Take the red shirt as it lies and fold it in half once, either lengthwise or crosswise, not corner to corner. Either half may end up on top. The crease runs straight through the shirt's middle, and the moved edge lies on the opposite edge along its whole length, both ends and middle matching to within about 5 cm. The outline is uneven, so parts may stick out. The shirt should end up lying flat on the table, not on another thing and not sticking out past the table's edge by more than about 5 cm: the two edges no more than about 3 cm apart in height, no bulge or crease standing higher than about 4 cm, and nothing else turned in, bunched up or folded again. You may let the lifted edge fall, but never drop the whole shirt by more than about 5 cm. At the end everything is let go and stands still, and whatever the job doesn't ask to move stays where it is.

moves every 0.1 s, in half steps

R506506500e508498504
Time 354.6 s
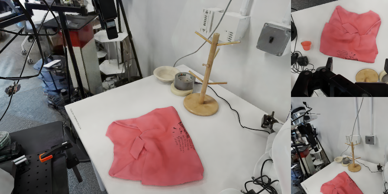C537 R478542363515599497467508594087e362472308

R526524502501502502500e527490513
R556554504504502505500e557480528
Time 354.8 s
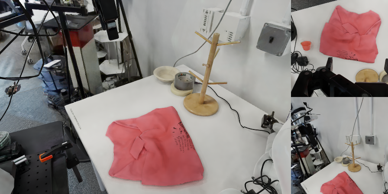C537 R479543363515599497467508594087e363472309

R590592501505504509500e595472544
R619632492507508510500e636468558
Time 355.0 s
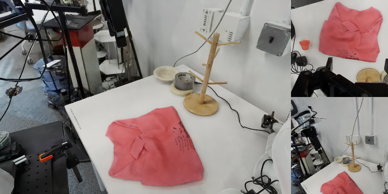C537 R485549363515599498468507594087e369470311

R641672481509510514500e672472568
R647706467509512516500e700484572
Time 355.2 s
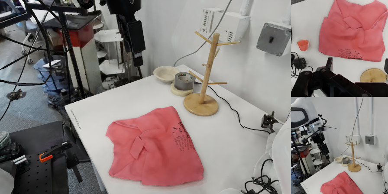C537 R494561362512599499471505596087e380468315

R643732449509514516500e720502568
R603670462506510513500e668510548
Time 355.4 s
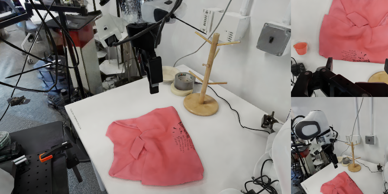C537 R503578357508600500474502597087e393468320

R595680449505510511500e672528541
R587688437505512509500e674544534
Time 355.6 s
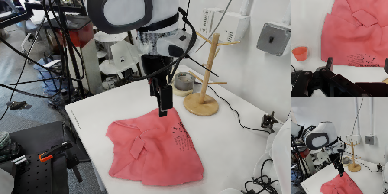C537 R509592353506600501477501597087e406469323

R578714415504514507500e686564526
R562734397500516508500e692580518
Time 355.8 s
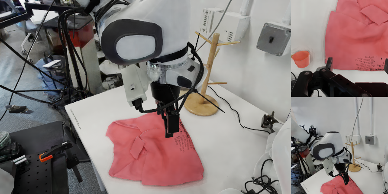C537 R513607347504600501481500598087e418473325

R544732392500516508500e683592508
R529704405500514506500e657594501
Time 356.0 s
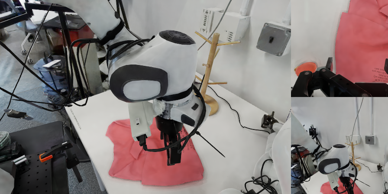C537 R514625338502600500486500599087e430479325

R520660424499510504500e621582498
R518604450499506503500e581560498
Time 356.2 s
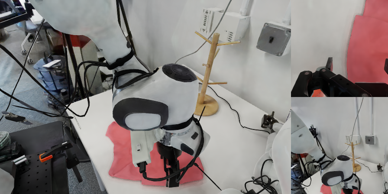C537 R514638332500600499489501599087e439485325

R518552476e544534499
R520514492
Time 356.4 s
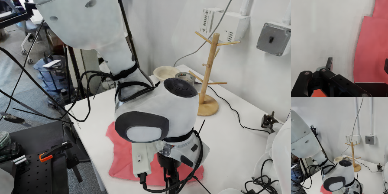C537 R514643330499600499490501599087e443488325

R518494498
R516490499
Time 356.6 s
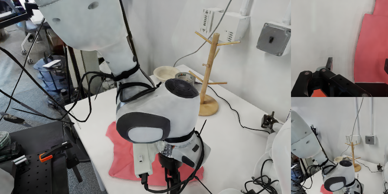C537 R515643330499600499490501599087e444489325

R512492498
R508492498
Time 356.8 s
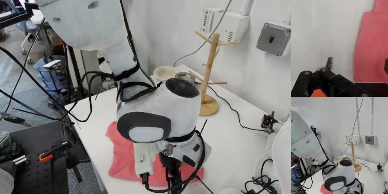C537 R516643330500600499490501599087e444489325

R506494498
R503496497
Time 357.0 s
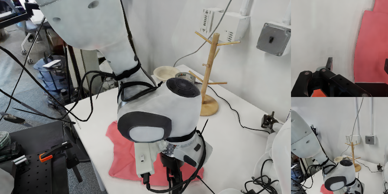C537 R517642330500600499490501599087e444489325

R501496497
hold
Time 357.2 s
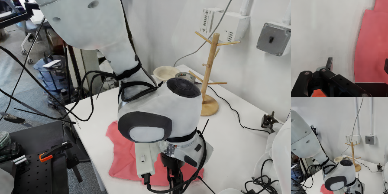C537 R517642330500600499490501599087e444489325

hold
hold
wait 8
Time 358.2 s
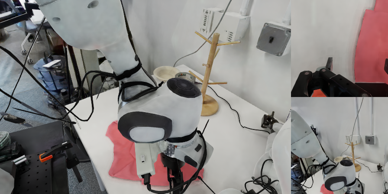C537 R517642330500600499490501599087e444489325

R497504503501500502460
R497510505503500501460
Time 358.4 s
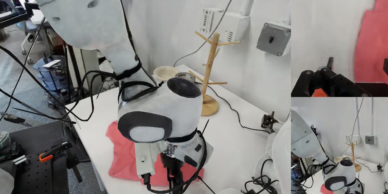C537 R517642330500600499490500599079e444488325

R500512506502500499460
R500518508502500499464
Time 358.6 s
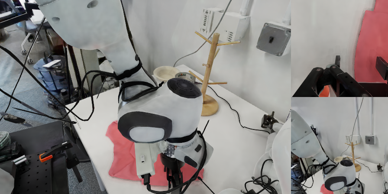C537 R517642330500600500490500599058e444488325

R499524511502498499474
R500526513502498499485
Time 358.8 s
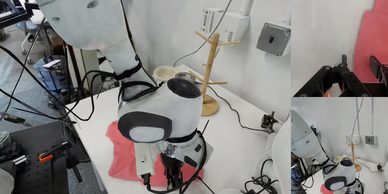C537 R516642330499600500489500599040e444489325

R502532512502500499495
R503536510
